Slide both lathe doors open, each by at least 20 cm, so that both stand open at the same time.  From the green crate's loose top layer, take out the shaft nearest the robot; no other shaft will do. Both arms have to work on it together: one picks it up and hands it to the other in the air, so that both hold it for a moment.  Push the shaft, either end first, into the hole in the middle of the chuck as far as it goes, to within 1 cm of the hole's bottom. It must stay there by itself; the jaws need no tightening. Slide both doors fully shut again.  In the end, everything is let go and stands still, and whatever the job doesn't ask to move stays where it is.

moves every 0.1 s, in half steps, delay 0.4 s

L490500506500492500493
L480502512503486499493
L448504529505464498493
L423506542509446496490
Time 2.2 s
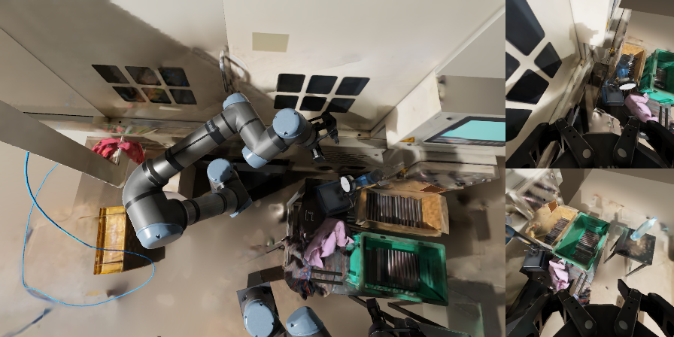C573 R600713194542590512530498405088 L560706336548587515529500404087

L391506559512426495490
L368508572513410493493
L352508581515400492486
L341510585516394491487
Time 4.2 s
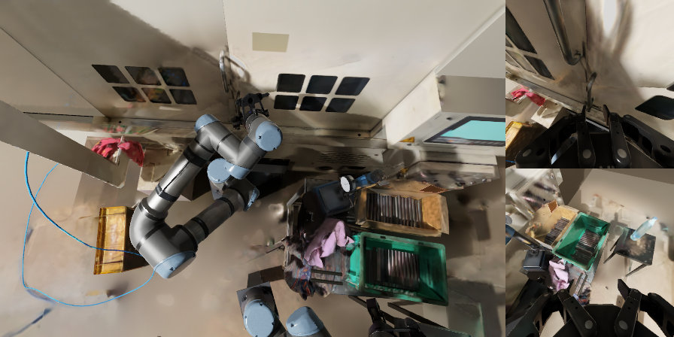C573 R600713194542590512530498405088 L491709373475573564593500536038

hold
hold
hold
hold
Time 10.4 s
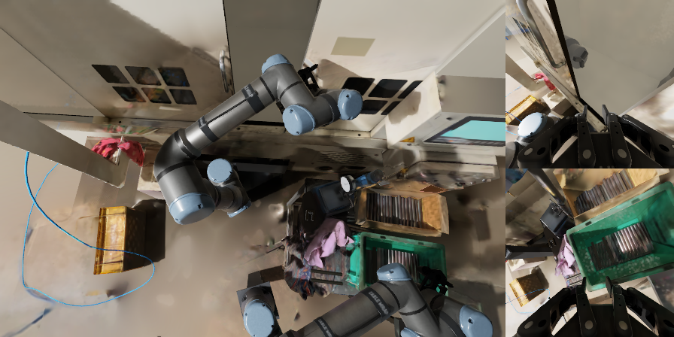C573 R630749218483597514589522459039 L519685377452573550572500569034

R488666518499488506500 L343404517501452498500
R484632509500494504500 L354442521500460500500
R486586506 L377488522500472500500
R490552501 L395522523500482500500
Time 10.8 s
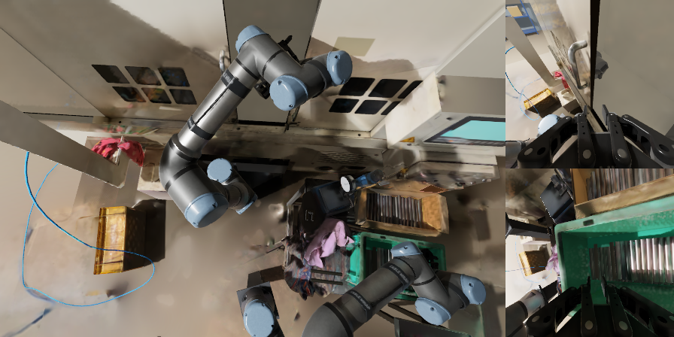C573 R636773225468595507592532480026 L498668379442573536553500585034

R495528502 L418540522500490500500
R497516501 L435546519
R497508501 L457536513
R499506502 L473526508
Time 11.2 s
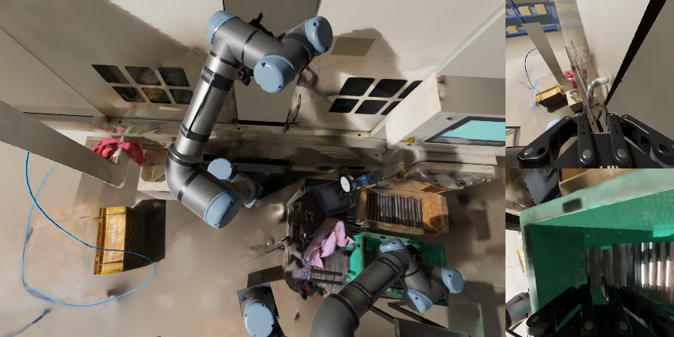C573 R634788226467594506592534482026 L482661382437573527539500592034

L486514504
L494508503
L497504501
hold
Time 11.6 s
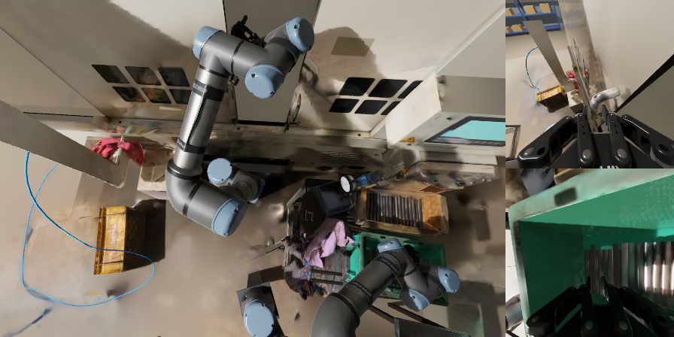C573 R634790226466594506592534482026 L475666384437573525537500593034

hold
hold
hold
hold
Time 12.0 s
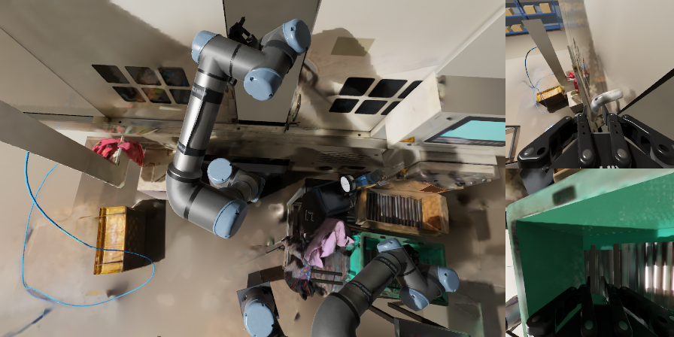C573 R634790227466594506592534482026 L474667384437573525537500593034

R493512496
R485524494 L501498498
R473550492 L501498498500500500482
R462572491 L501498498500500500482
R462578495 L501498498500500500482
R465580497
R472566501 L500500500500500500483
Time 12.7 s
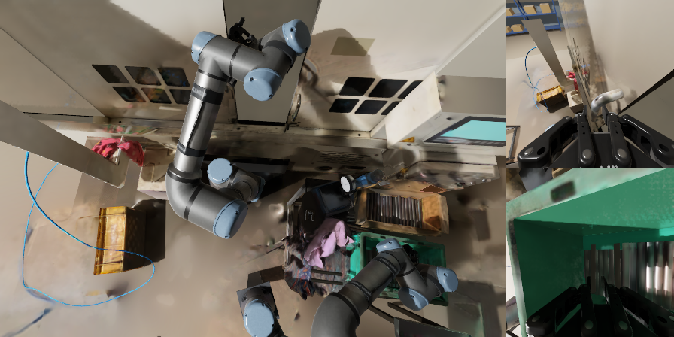C573 R633791226466594506592534482026 L474667384437573525537500593034

R479552500 L500500500500500500492
R486534501 L500500500500500500492
R491520500 L500500500500500500492
R496512500 L500500500500500500494
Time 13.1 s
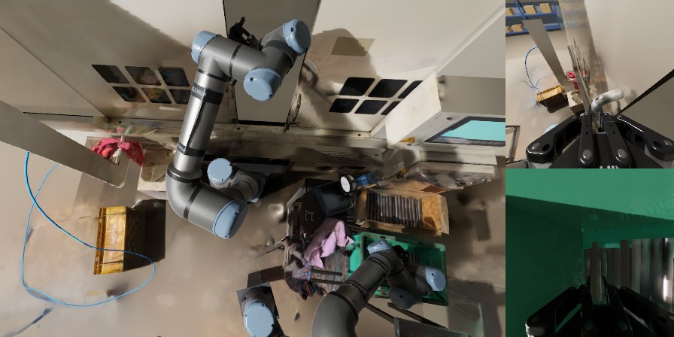C573 R628801226466594506592534482026 L474667384437573525537500593017

R497506501 L500500500500500500494
L500500500500500500494
hold
hold
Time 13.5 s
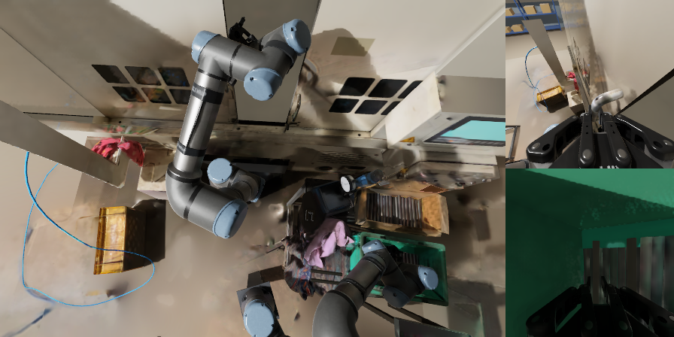C573 R627805226466594506592534482026 L474667384437573525537500593016

hold
R500500500500500500492 L488500501
R500500500500500500492 L478500502
R500502500500500500492 L449500502
L423500504
L403500507
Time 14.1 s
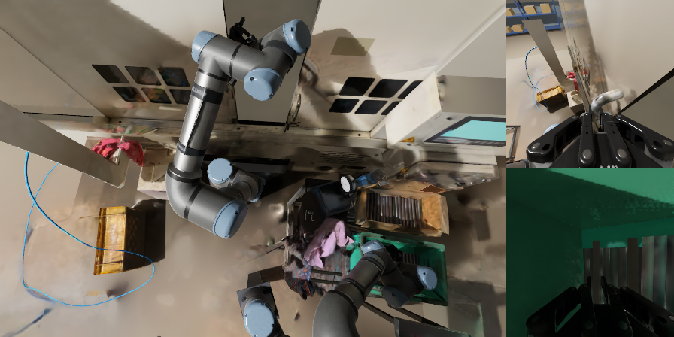C573 R627805226466594507592534482026 L474667384437573525537500593016

L390500506
L385500506
R500502500 L385500506
L385500506
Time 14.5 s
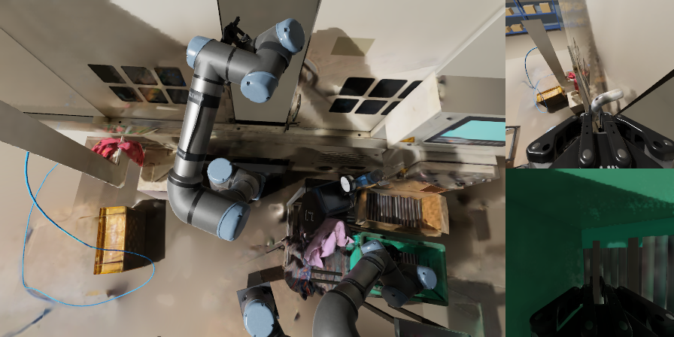C573 R627806226466594507592534482018 L468667384437573525537500593016

L388500505
L388500505
L385500506
R500502500500500500483 L385500506
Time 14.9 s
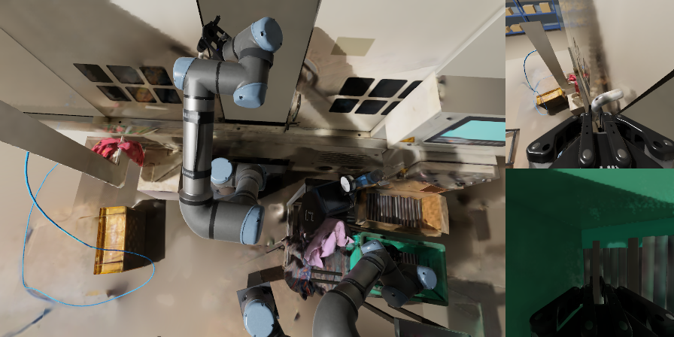C573 R627806226467594507592534482018 L454667385437573525537500593016

R500502500500500500483 L384500505
R500502500500500500483 L383500507
L381500506
R500498500500500500486 L398500504
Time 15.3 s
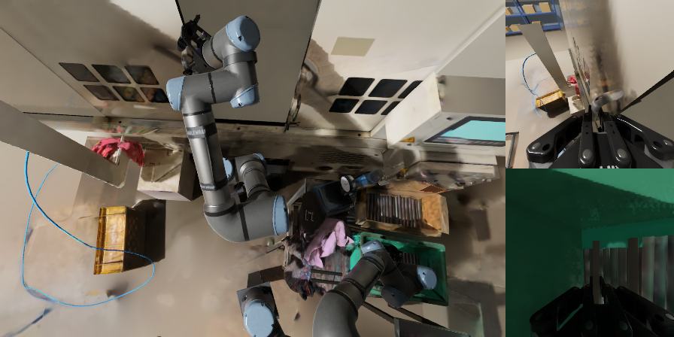C573 R627806226467594507592534482018 L441667386437574525537499593016

R499494497500500500486 L414500504
R499494497500500500486 L442500503499500502517
R499494497 L463498501500500500517
R499496497 L479498500500500500517
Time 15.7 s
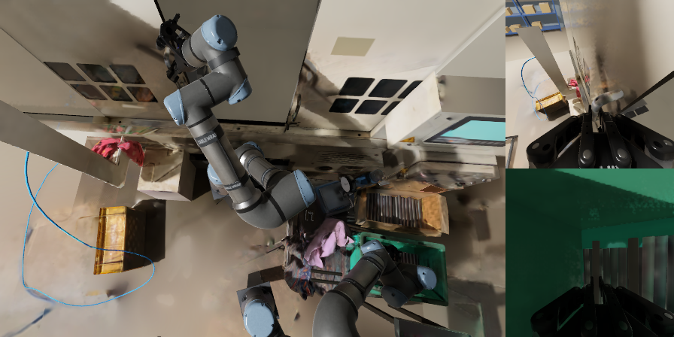C573 R627806226467594507592534482015 L427667387437573525537499593016

R501496498 L489498499500500500517
R503496499 L496500500500500500512
R503496499
hold
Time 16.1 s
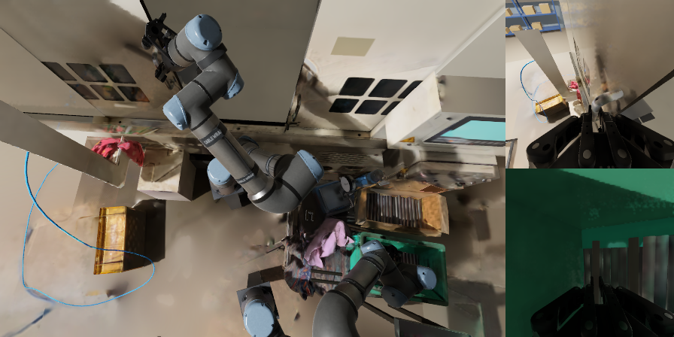C573 R626806226466594507592534482015 L421667387437573525537500593021

hold
hold
hold
hold
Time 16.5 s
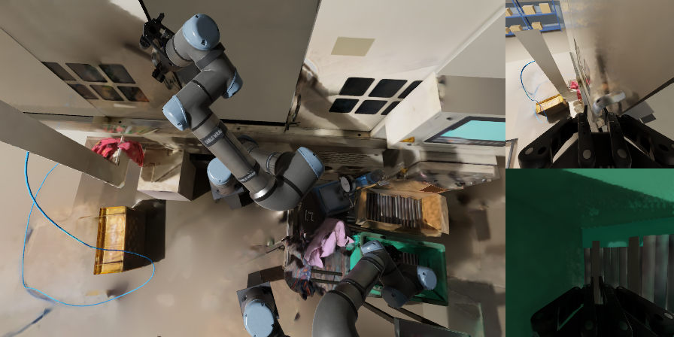C573 R627805225467594507592534482015 L420667387437573525537500593033

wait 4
R501488498 L509490496
R504472497 L517480493
R512430495 L543460483
R518392492 L569440474
R527348487 L601454464499494497500
R531318485 L627470455498490495500
R535296482 L640492451498484492500
R537284481 L647510447499482490500
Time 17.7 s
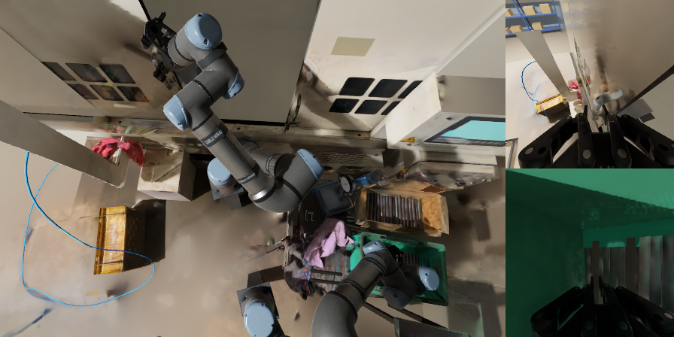C573 R627800225466594507592534482015 L423664386437573525537500593033

R520288493502506501490 L648518448498482492500
R503298504504512505490 L649524447498482492500
R460322533513526509490 L655530445498482492500
R423344558519538515490 L659534441498480492500
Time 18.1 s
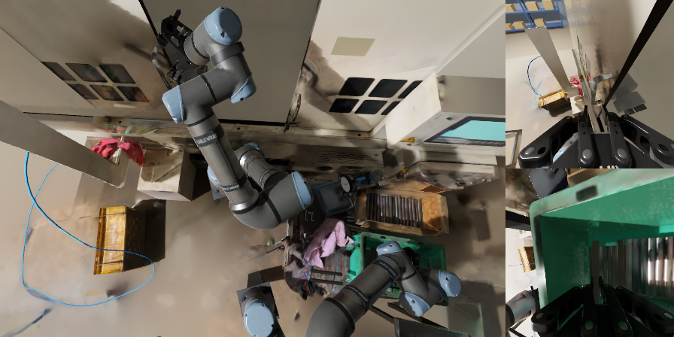C573 R632779224466594507592534482015 L439662381439576522532499595033

R385370586525552520490 L669542432498480492500
R360388604531560523490 L678548423498480492500
R342402617533566527490 L683558414498482492500
R333410624535568528490 L684564408498482492500
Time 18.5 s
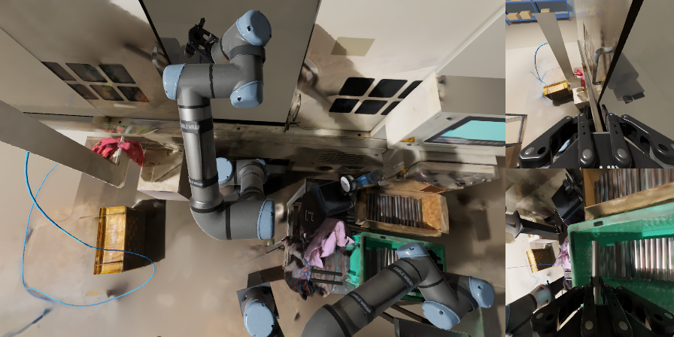C573 R631756225465593512590537477015 L458666375441579516525499597033

R327416627535568528490 L680572402498484492500
R324420628535568528490 L679578396497486494500
R321426629533566527490 L673584391498488495500
R321430630533564527490 L669590389497490496500
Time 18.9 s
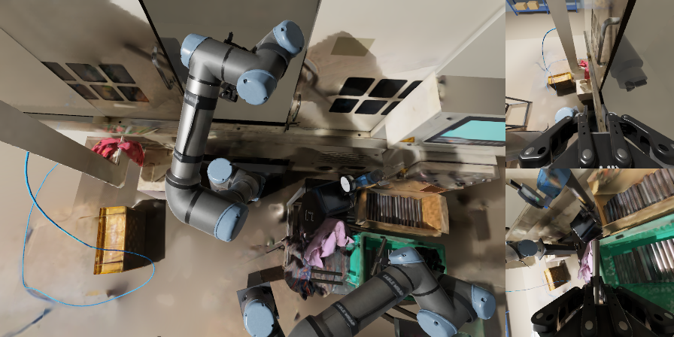C573 R614742238462587533578549461015 L479672366443582511517499599033

R319436629531560526490 L664594386499492497500
R317442629530558525490 L662598385499494497500
R317448629530554525490 L663600383499494497500
R315454628529552522490 L661600382499494497500
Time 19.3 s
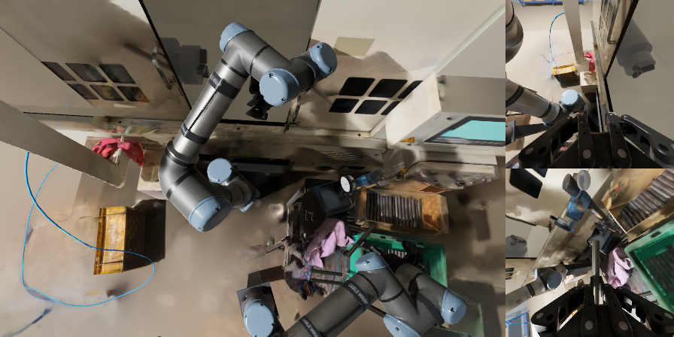C573 R594733254467577555559562449015 L501681355446584507511499599033

R314460629529550522490 L653596389499494497500
R314464629527550521490 L642590397
R316464630527548521490 L614572416
R316464630527548521490 L588558434
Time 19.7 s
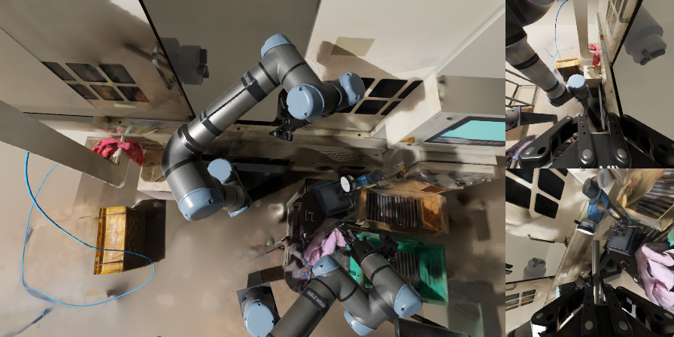C573 R572726270475567570540573445015 L520693341446584506509499600033

R316464630529548522490 L558538456
R318464631529548522490 L537522474
R328466641527546521490 L521512486
R340470653524542520490 L511504492
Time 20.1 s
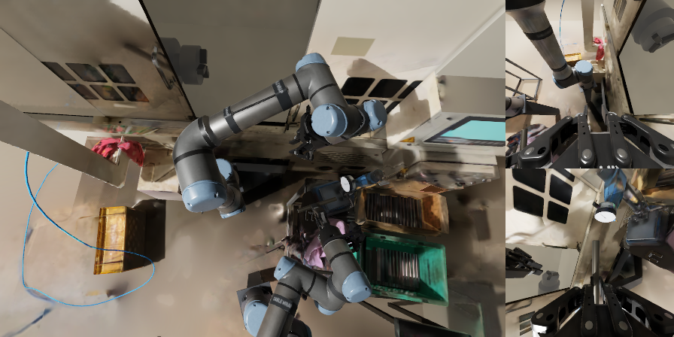C573 R550722287486558580523581446015 L536703330447585505507499600033

R374476662519534515490 L506502497
R407484668515524510490 L504500497
R440488645510516507490
R466494618507508504490
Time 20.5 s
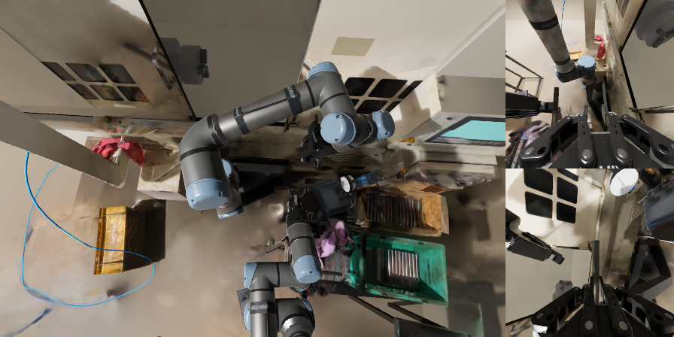C573 R530718304499548588506588452015 L540706327447585504507499600033

R484498580504504502490
R492498548
R497500526
R500500513
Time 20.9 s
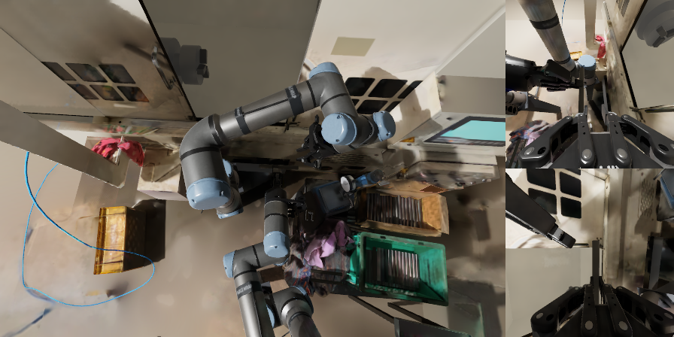C573 R519716322505543590498590457015 L541706326447585504507499600033

R499500506
hold
hold
hold
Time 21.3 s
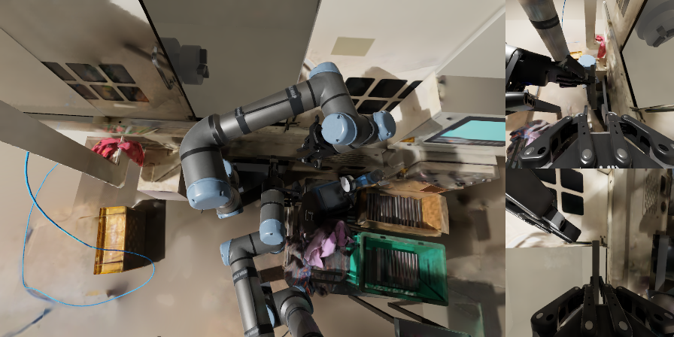C573 R518716328506542590497591458015 L541706326447585504507499600033

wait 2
L494510503
L489518503
L478536506
L469550506
L464560508
L460566506
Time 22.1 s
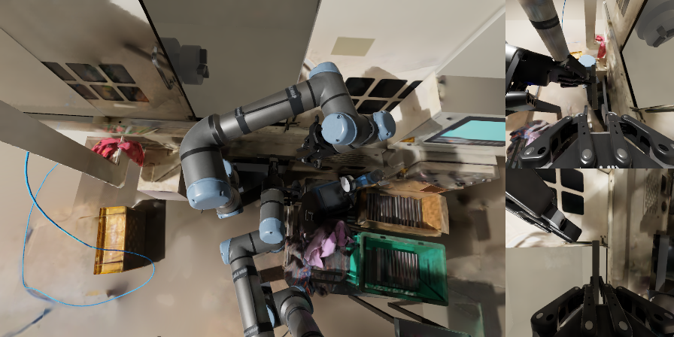C573 R518716329506542590497591458015 L540706327447585504507499600033

L463560505
L467554503
L476538503498500499468
L486524501498500499468
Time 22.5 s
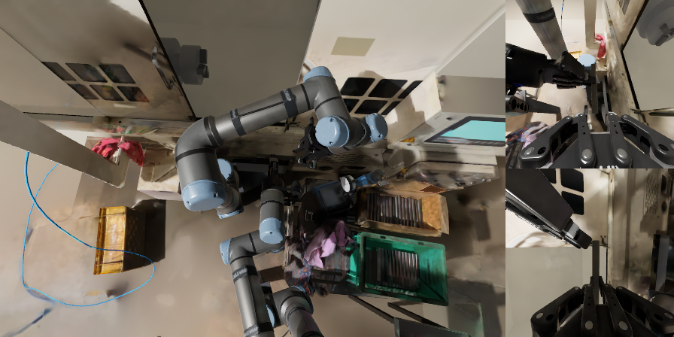C573 R518716329506542590497591458015 L537712327447585504507499600033

L493512501500498500468
L497506501
L500502500500498500477
L500502500500500500485
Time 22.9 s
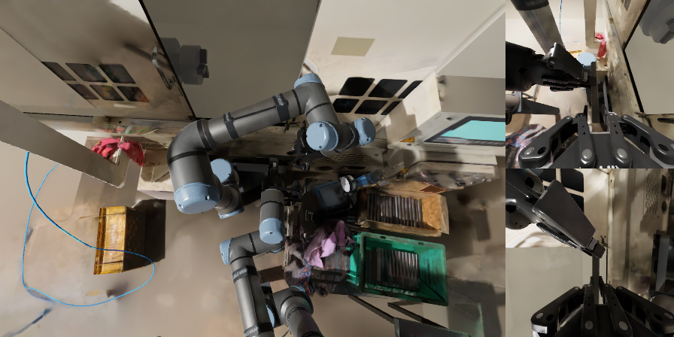C573 R518716329506542590497591458015 L533718328447585504507500600033

L500502500500500500485
L500500500500500500485
hold
R500498500500500500534
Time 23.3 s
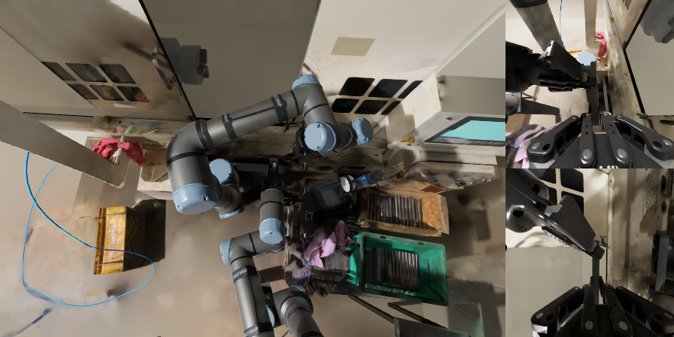C573 R518716328506542590497591458015 L533719328447585504506500600015

R500498500500500500534
R500492487500500500534
R499486472500500500534
R497470435500500500529 L487500507
R496458398498500499514 L475498516
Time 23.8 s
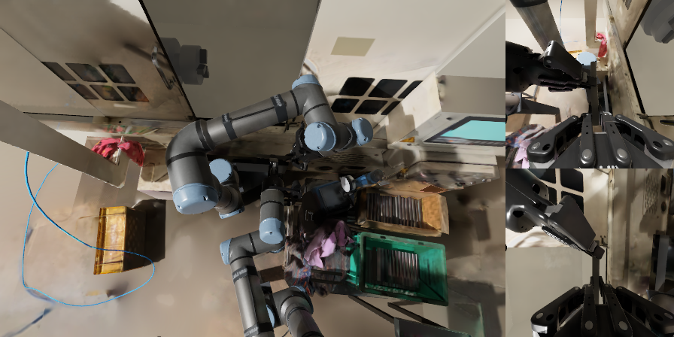C573 R518717328506543590497590458015 L533719328447585504506500600015

R512450359494502499500 L439496537
R530446330489504499500 L405496558
R568462319480506496507 L368494581
R601476316473508495506 L339492597
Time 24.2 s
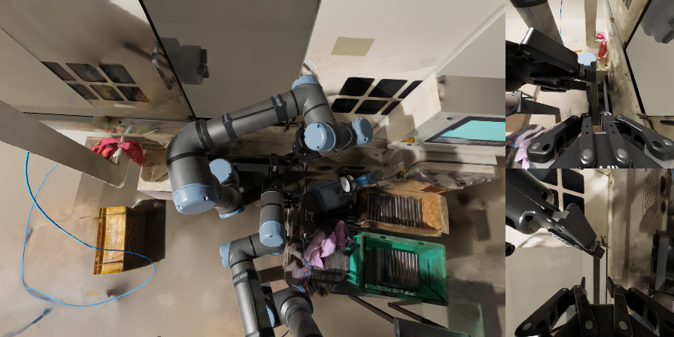C573 R518714324506542590497591458049 L532719328447585503506500600015

R628494321465510493513 L324494612
R646506326462512491513 L316494621
R656510329459512492515 L326502638
R661512332459514492513 L334506651
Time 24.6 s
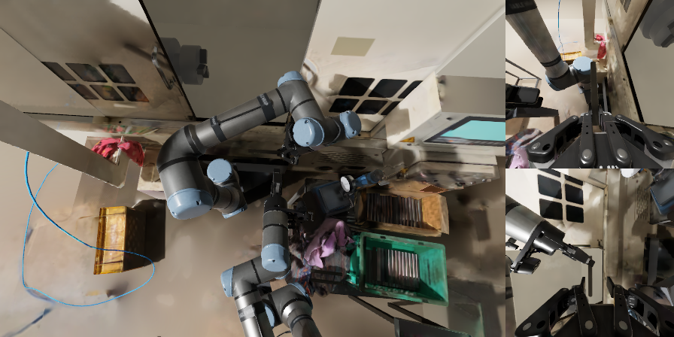C573 R523707304508547588497588453049 L520718336447585503506500600015

R663514333459514492516 L358516671
R663514333457514491513 L378524684
R663514333457514491516 L406532699
R663514333456512492513 L431540708
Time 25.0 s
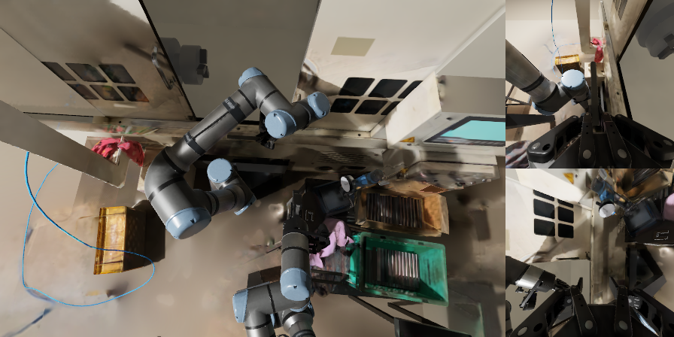C573 R541708284514560579498580440062 L499717352447585503506500600015

R653514342460512494516 L451546717
R644512351463512493514 L465550720
R616510378471510496509 L475552723
R591508404477508497507 L480552726
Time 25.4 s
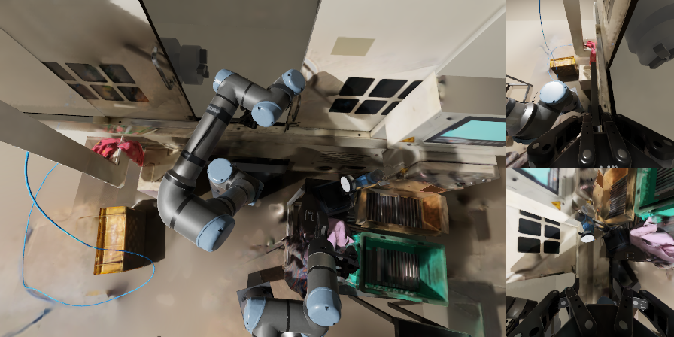C573 R561709264522572566497568427075 L486720374448585504506500600015

R559506437483504498500 L487546727
R536504463489502499500 L490544729
R518502480 L493538719
R509502491 L497534708
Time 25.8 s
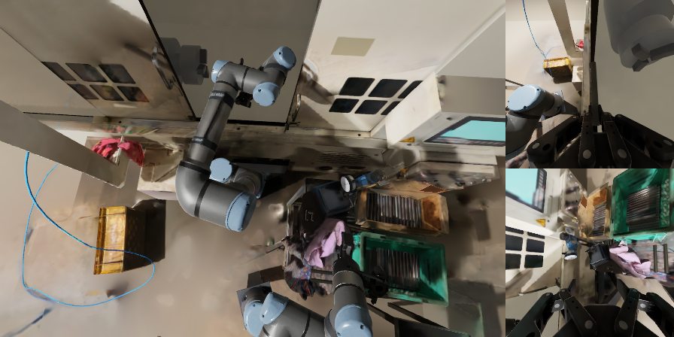C573 R577711247527580554495557418088 L483726401447585503506500600015

R505502496 L497528669
L499520633
L498514588
L498508554
